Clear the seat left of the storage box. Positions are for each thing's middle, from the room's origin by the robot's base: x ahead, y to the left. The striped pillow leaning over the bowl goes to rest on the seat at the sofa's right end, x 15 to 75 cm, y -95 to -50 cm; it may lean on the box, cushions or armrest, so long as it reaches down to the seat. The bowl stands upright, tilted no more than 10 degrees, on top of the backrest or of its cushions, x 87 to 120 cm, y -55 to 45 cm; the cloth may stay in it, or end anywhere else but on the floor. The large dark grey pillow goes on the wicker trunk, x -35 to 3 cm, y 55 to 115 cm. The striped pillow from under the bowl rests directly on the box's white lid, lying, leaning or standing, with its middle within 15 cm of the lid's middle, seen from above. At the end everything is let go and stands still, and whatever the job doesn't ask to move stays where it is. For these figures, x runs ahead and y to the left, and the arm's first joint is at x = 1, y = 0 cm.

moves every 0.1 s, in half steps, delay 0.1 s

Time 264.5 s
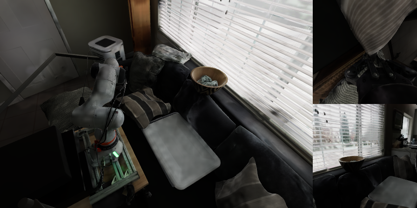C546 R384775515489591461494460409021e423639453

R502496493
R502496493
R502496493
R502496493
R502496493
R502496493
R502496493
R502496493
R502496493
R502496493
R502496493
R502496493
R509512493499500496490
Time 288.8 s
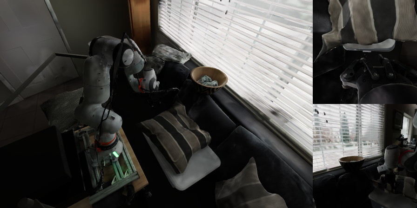C546 R500728465515598490412509454047e447579408

R501404406510504514500
R506428396508502514500
R512444395510502512500
R513458397509502510500
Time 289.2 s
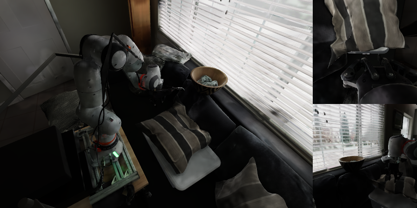C546 R505718452511599492410506457043e444573394

R501474423508500508500
R502482427506500507500
R506488426506500507500
R514490417508502506500
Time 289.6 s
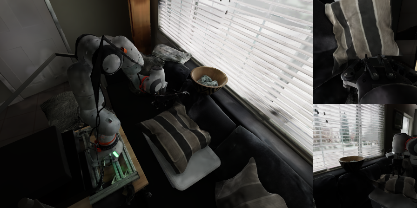C546 R509715441509599492409505459043e442570387

R510490433508500506500
R512490432507500504500
R514490432509500504500
R520492422509502504500
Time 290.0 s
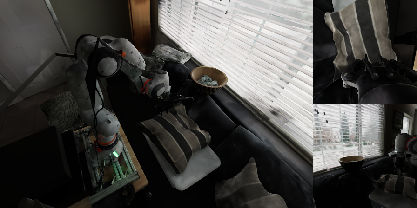C546 R514715429507599491408503460043e442570383

R512492439509500504500
R516492437511500501494
R516492437511500501494
R521494428511502501500
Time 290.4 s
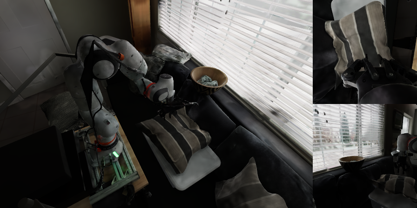C546 R518715418506599491407502462037e442569380

R515494444511500501500
R517494441513500501500
R521494440513500501500
R526494430513500501500
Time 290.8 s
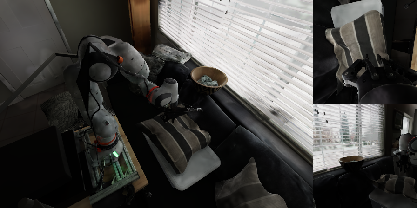C546 R523715408504600491407501464037e443569378

R520494447512500499500
R524494445512500497500
R529494442510500497500
R535494432510502499500
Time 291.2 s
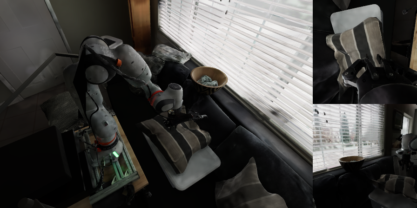C546 R527715397503600493406500466037e444569376

R531494448510500497500
R534496443508500498500
R537500438508500500500
R542502428506502500500
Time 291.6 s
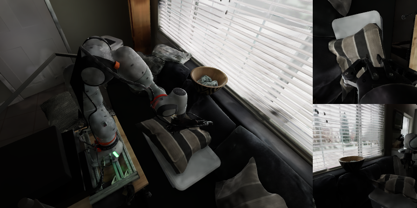C546 R531713387503600495405501467037e445569374

R536504442
R535506438504500501495
R536506436504500501495
R542506426505502503500
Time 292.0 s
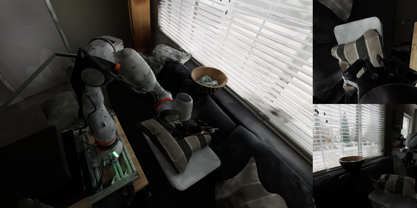C546 R536713377503600496405502469032e447570374

R533506441
R535506438
R538508435505500503500
R541508424507500502500
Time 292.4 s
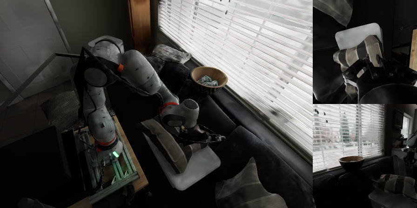C546 R541713367502600496404501471032e452572375

R535508438
R536512436504500501500
R537516433504502501500
R544520426
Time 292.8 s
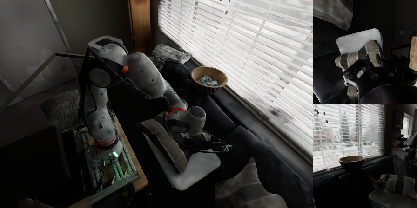C546 R546714356502600497404501473032e457574375

R535518440
R537524440505500503495
R540530441505500503495
R546536433506500500500
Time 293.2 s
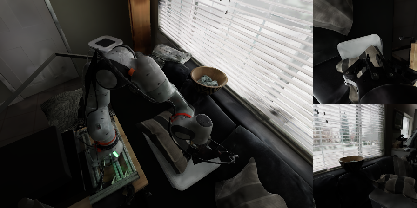C546 R551716345501600497403500475027e464577375

R539532447
R537544448506500500500
R537552448
R542560443
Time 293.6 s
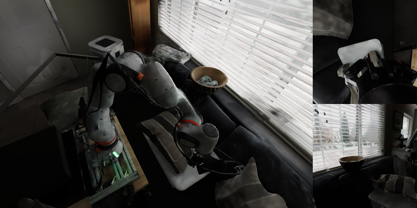C546 R555721336500600497403499476027e471582374

R535550455
R534562459504500499500
R533572468
R535584468506500498500
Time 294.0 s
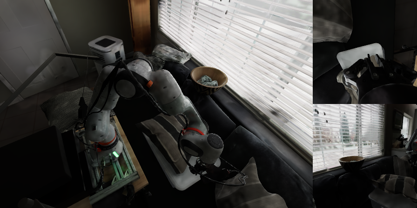C546 R558729329498600498403498477027e479588372

R530568473505498496500
R529574471505498495500
R530580473502498493500
R530590475502498491500
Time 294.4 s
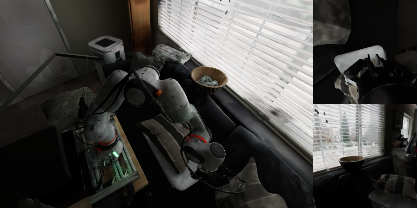C546 R560740326496600499403496477027e487596369

R528574480502498491500
R527580478502498491500
R528584475502498491500
R530592473502498491500
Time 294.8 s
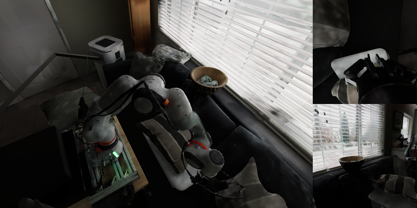C546 R561751323496600499403496477027e492604367

R527574476502498491500
R525574478500500492500
R524568483500500492500
R523562487502498491500
